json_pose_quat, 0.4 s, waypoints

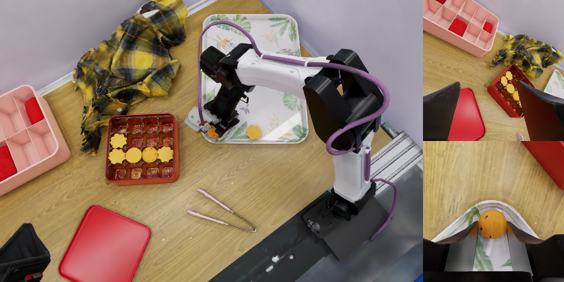R 358 -156 24, -17 62 -77, 96 27 0, 41. L 306 280 290, 96 3 -27, 17 -85 50, 84. Camera 150 -5 752, 24 -16 -96, -58 -82 -1
{"right": {"position": [0.358, -0.156, 0.024], "rotation": [0.272, -0.568, -0.749, -0.205], "gripper": 0.041}, "left": {"position": [0.306, 0.280, 0.290], "rotation": [0.152, 0.764, 0.225, 0.585], "gripper": 0.084}}

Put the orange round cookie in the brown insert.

{"right": {"position": [0.354, -0.155, 0.068], "rotation": [0.277, -0.570, -0.747, -0.199], "gripper": 0.033}}
